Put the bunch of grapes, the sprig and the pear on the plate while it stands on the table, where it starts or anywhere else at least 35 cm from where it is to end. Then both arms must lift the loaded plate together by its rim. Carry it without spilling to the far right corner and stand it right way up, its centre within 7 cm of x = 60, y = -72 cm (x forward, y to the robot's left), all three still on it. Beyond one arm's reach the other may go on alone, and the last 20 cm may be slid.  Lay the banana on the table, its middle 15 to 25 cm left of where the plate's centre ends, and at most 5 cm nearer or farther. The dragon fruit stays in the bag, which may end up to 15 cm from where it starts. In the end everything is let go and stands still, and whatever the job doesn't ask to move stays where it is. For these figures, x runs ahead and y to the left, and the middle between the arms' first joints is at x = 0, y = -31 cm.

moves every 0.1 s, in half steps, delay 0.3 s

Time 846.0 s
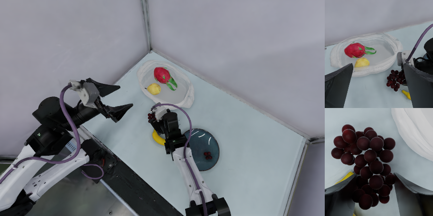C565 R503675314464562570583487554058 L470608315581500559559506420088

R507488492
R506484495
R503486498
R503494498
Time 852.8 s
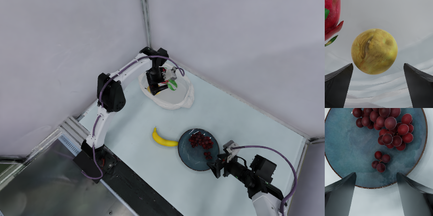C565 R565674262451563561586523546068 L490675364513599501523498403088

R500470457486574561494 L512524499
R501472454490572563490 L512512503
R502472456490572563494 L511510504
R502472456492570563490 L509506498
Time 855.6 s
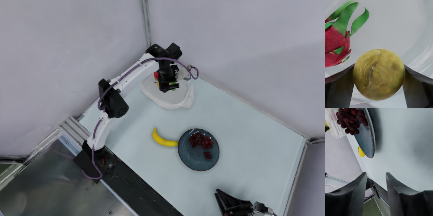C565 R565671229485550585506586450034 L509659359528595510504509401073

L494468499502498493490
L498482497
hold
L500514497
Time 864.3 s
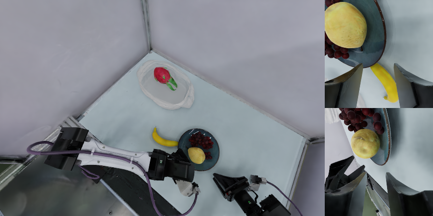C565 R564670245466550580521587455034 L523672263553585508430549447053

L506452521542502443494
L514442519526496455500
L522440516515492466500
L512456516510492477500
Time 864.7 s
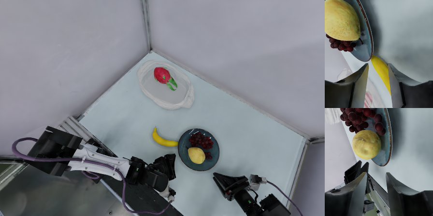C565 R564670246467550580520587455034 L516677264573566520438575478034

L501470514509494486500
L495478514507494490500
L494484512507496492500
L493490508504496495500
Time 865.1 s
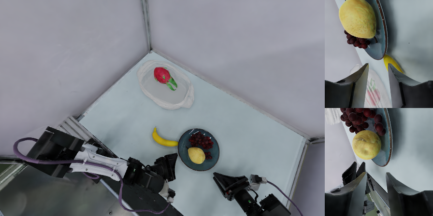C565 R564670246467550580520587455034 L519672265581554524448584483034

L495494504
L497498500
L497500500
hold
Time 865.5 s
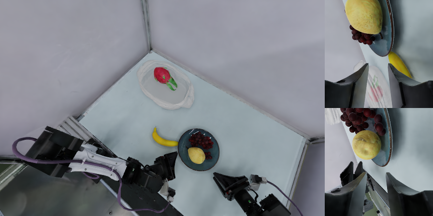C565 R564670246467550580520587455034 L519670266582550527452586484034

hold
L498504501
L498506501
L498506501
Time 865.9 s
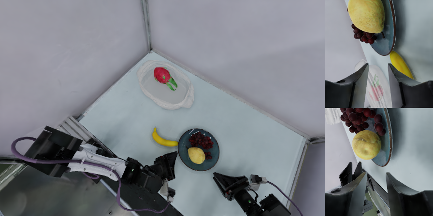C565 R564670246467550580520587455034 L519669266583549528453587484034

L500504500
L500504500
L500504500
R496522505 L506524501
R493542510 L513546500
R490556517 L518560501
R486562515 L523570500
R490550520 L528556504
R493538528 L536538508
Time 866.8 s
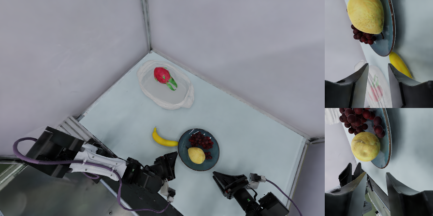C565 R564672247466550580521587455034 L519671266582549528453587485034

R494530532503504498500 L542526509499504496500
R491526532 L549520508499504496500
R490524530503504500493 L554512505498504494493
R490522527503504500493 L560506503498504491493
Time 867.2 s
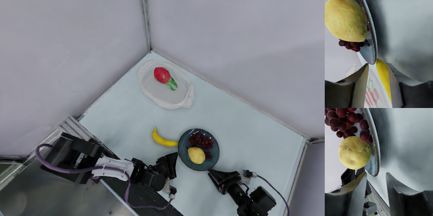C565 R561679250465550579521586454034 L521681267581552528450585485034

R492520523502504499492 L553502500498504491491
R495516516 L546502501498504494500
R496510508 L534500499
R498508501 L529498498
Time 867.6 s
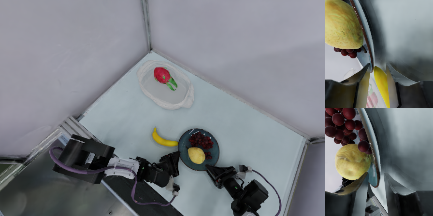C565 R560682255465550579521587455027 L525684269581552528450585485027

R499508496 L523498498
R498510494 L522500499
R495510494 L522500499
R497510492 L522500499
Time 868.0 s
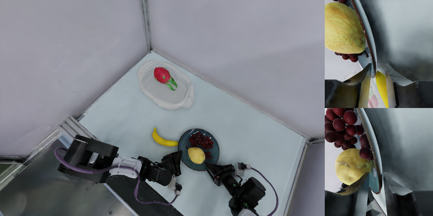C565 R560683258466549580522587456025 L527685269581551527451586484024

R495510494498502501475 L519498498500502497476
R496506495498502501475 L512496499500500497476
R499502498500502500485 L506496498500500497485
R499500498500500500495 L503500498499500498494
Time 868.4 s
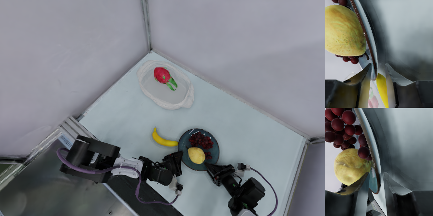C565 R559684257466549580521587455020 L529685269582551527451586484020

R499500498500500500495 L503500498499500498494
R500500500500498500494 L503500498497500500494
hold
hold
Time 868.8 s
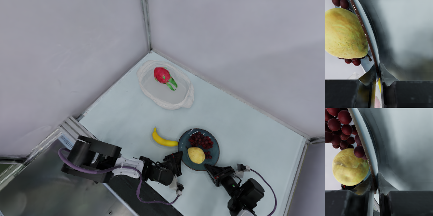C565 R559684257467550580520587455006 L530685270582550527452586486006

R500492500 L503490498
R499484498 L503482498
R499470498 L502468499
R499456498 L502454499
R497448500 L500446497
R498444504 L500442500
R500448510509494498494 L502446503500498493495
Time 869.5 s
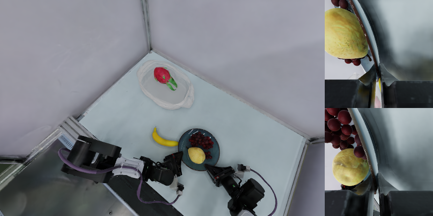C565 R559684257468550580519586453006 L530684269581551527450586486006

R502452513512494499494 L504450505503496490495
R504454515515494496494 L503452508506496491495
R503454518515494496494 L504452509506496491495
R503456518515494496494 L504452509506496491495
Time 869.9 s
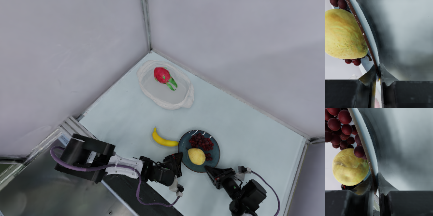C565 R559682255468554578517584449006 L529683268580555524448584484006

R503456518515494496494 L504452509506496491495
R503458518515494496494 L504456509506496491495
R505466516515494496494 L504462509506496491495
R505476514513494498494 L505472506504498492495
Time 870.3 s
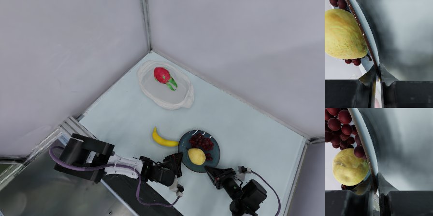C565 R559681255468554578517584448006 L529682268580555524448584484006

R503486508509496498494 L505484504502498493495
R504494505506498498494 L504492499
R502496503 L504496499
L503496498
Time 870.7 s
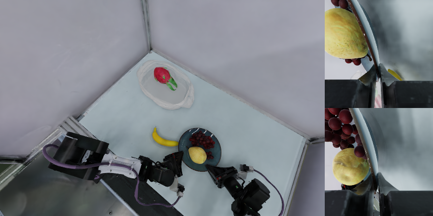C565 R559677256467551579519586452006 L529678269581552526450585485006

L503498498
L505500496
L504500495
L504500495
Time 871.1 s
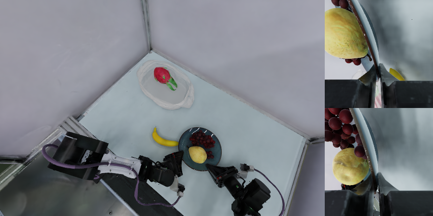C565 R559676257467550580519587454006 L529677269581551527451586485006

L504502495
L504502495
R499504498 L502502496
R499504498 L502502496
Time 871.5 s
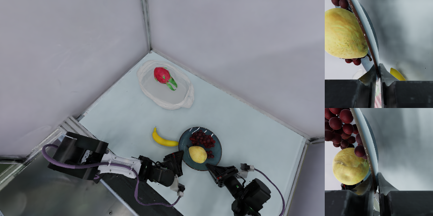C565 R559676257467549580520587455006 L530677270582551528451586486006

R508490497498504501494 L512488499497506500495
R514476495498510501494 L520474503497510500495
R529456496498516501494 L540454510497518500495
R542438496498524501494 L558436517500526500495
R563440498497530502494 L582436523500532500495
R578452497495534504494 L598448527500536503495
R590480497492536506494 L614474525498538504495
R599504496492538506494 L624500522498540507495
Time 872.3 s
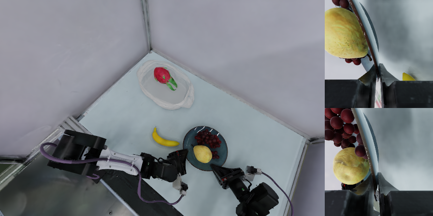C565 R564670257473548584518588455006 L536671271584549522452587489006

R602522496489536506494 L631522522498540507495
R603532500490536507494 L628532524497540510495
R601532504492534506494 L626532525497538510495
R600526507494534505494 L626526525499540508495
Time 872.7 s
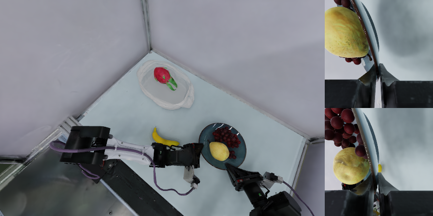C565 R579663257489546588510589455006 L554664276588547508453588498006

R594526509495532504494 L621528524500538507495
R588530511495532504494 L615532524500538507495
R571542512496528505494 L594544522499536508495
R556554511495526506494 L577556520499534508495
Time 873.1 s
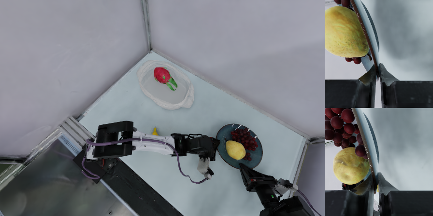C565 R597666257504547588500588452006 L575667280587548492452588506006

R536566511496524508494 L556568515497530510495
R526572511496522508494 L546576515499528508495
R514572509496520505494 L531576512499526508495
R503574508498518507494 L519576508499524508495
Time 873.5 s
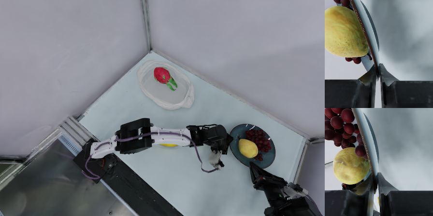C565 R610670258518548586493588453006 L592671284585548480454588513006

R494566505498512507494 L502570503497518510495
R488556504498508507494 L494560499499514508495
R487538502496504505494 L490542497499510508495
R488524501497504502494 L492528496499510506495
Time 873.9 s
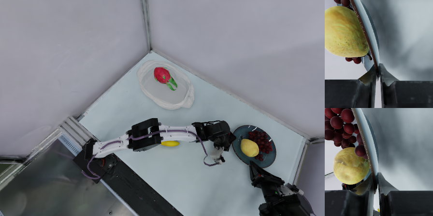C565 R614678259525548584489588453006 L599679287583548473455588517006

R488520501 L492524496499510506495
R488520501 L492524496499510506495
R488520501497504502494 L491526494498510507495
R487520500497504502494 L491526494498510507495
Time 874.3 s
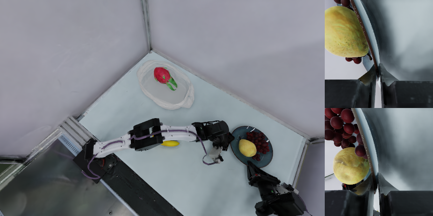C565 R614682259525548584488588453006 L599682287582549472454587517006

R490520500495504504494 L492524493498510507523
R492518499 L491522492498508507523
R494510499 L494516492498506507520
R500506497 L488526494497500510500
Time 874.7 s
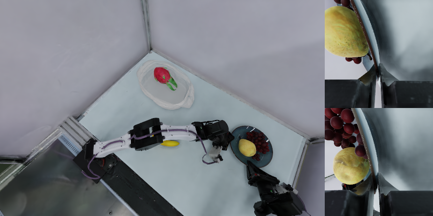C565 R614682259526548584487588454006 L599683288582549471454587518007

R500506497 L465514504496500511500
R500504497 L442498513497498510500
R500504497 L414486495497502510500
R502504496 L401452482499506506500
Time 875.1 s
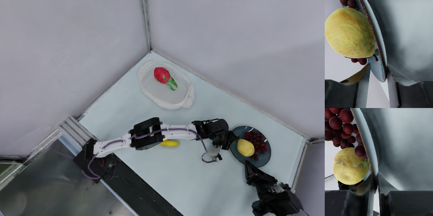C565 R613683259526549583487587453006 L599682288582548468457588521028

R502504496 L395432444498512501500
R504504495 L393434410497520500500
R513504498500510503494 L388442387499524498500
R524502499500516503494 L383450370500528500500
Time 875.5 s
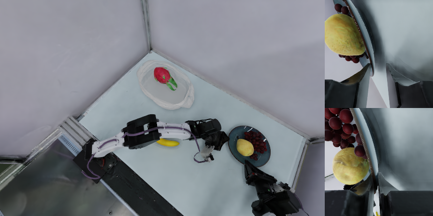C565 R612684260525549583487587453006 L588682286579551465453586521028

R541502504500528503494 L378456364498528501500
R559502508501538502494 L374458372498528501500
R578500514500550500494 L369462386500526503500
R595496516502556499494 L362466393500526503500
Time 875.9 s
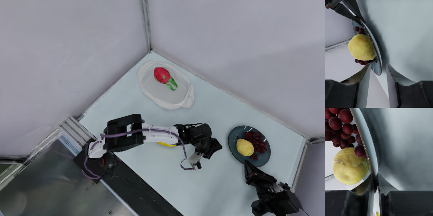C565 R612684260526549583486587453006 L572674272575550456457587526028

R609494518502562499495 L358474397501526504500
R619494518502566499495 L353480398499526506500
R615494514499566498495 L348486401500526507500
R609494508499564498494 L346492405499526508500
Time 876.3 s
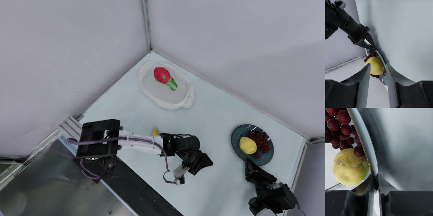C565 R616684263535549579479587455006 L554666254568549446463587532028

R594494502499554498495 L341500412500526510500
R582494499499546498494 L338506417501524512500
R566496491499536498495 L344516429504522515500
R553496488499528498494 L350524440503520518500
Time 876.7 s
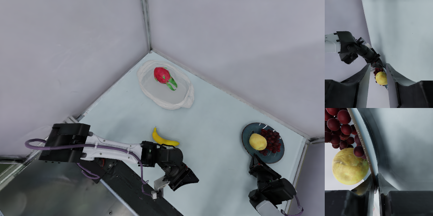C565 R627684267551549570470587461006 L535659239561546436471588537028

R545496486499524498495 L378534461504514519500
R540496487499520498495 L399546476506508521500
R540494487499520498523 L431554492507502522500
R540494487499520498523 L452560503506496525500
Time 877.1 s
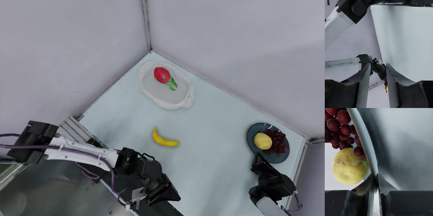C565 R631684268557550565467587463006 L515652225553543427481590540028

R534496489499518498520 L467560512508494524500
R518504491497510500500 L471558514507492522500
R507510492 L471556514507492522500
R499508496 L472556513507492522500
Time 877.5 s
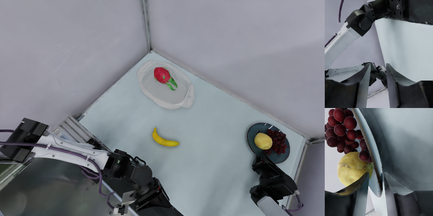C565 R634683268561548563466588466027 L508651222548543424484590540028

R496506498 L477548512506492518500
R496504498 L486530511504494512500
R494504499 L495512506502496506500
R494504499
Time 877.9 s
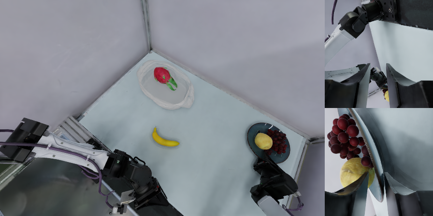C565 R636683267564548560465587467028 L505656222547547425478588542028

R494504502 L503496500
R494504502 L502496499
R494502502 L503494498
R494502502 L503494498
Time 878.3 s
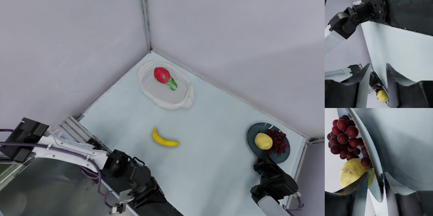C565 R636683267564549559464587467028 L504659224546551427472586543028

R496502501 L503494498
R496502501 L503494498
L503494498
L503494498
L503494498
L503494498
R478486481 L503494498
R458472461 L502494499
R430458463491484494500 L502496499
R418436474483470488500 L502496499
R409430498475448476506 L502496499
R396442511466432471506 L502496499
R376466518458420471508 L502496499
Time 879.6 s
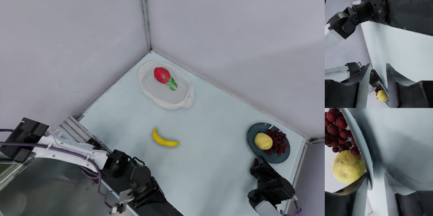C565 R629683262561552560464585462027 L504659224546551427472586543028

R363482520456414471500 L502496499
R362486519456412468507 L502496499
R369478518462410463505
R374468522468410461507
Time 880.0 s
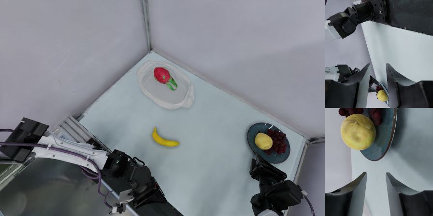C565 R617673264549553569489582444035 L504659224546550427473586542028

R378464524474408459500
R378466524479408458506
R376470521482406459500
R374474519486406458507
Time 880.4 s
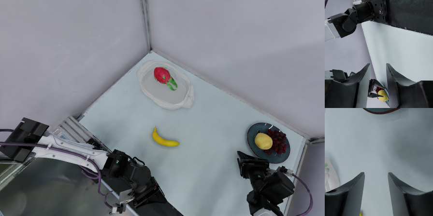C565 R597673267526562574527569433042 L504659224546550427473586542028

R376474518492406459505
R377474520496406461507
R379474518498406461500
R378474521504406462507
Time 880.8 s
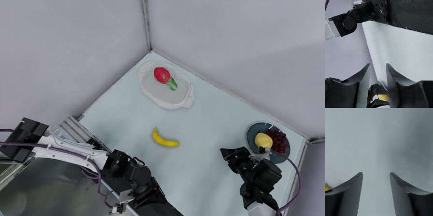C565 R579671271503568574566554448049 L504658223546550427473586542028

R377478520505404464500
R378486517508404467507
R379492518509404468500
R378498517511404472507
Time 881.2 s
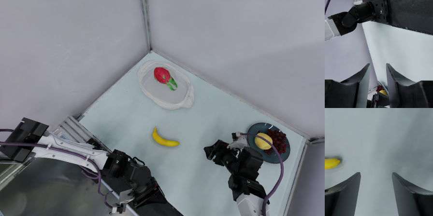C565 R560669275483570569591538484056 L504658223546550427473587542028

R376498515512404473500
R376496515515404476507
R376494515517404480500
R375494514520404483507
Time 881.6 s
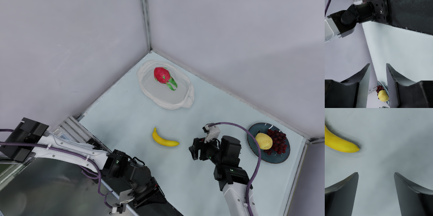C565 R542669279463572559593523529063 L504658223546550427473587542028

R374494512521404484500
R390494507520416490505
R408492504517428492500
R444492495510454497500
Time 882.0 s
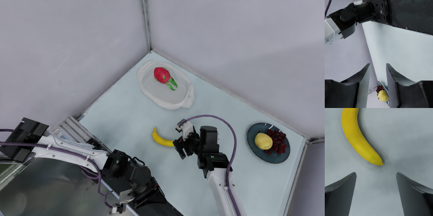C565 R524669283448573544571509570071 L504658223546550427473587542028

R468492491504472502500
R482492489501486504500
R486492491498492504500
R487492492496494505500
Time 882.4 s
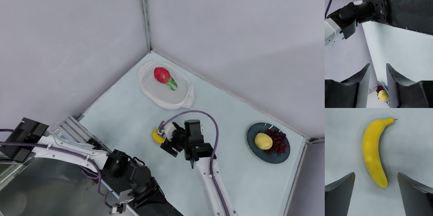C565 R512669285440573532546498589074 L504658223546550427473587542028

R487492492496496505500
R486492495496496505500
R489496496
R492498496
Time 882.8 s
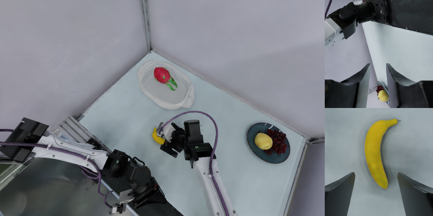C565 R511669284439573530542498591074 L504658223546550427473587542028

R496500498
hold
hold
hold
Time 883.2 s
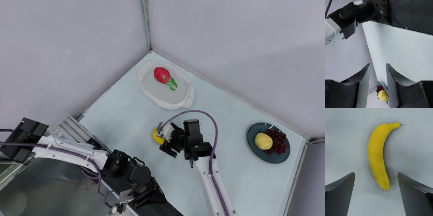C565 R510668284437572529541500591074 L504658223546550427473587542028

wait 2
R499528496503498500500
R496556491500494500500
R487576492500494500500
R481588494500492500500
R472576503
R470558510
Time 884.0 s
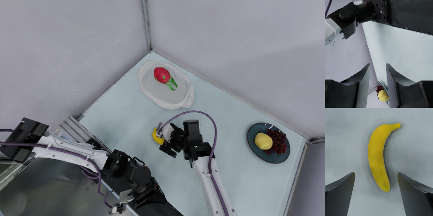C565 R509670284437572528540500592074 L504658223546550427473587542028

R471542514
R476536511
R484530512
R489526516
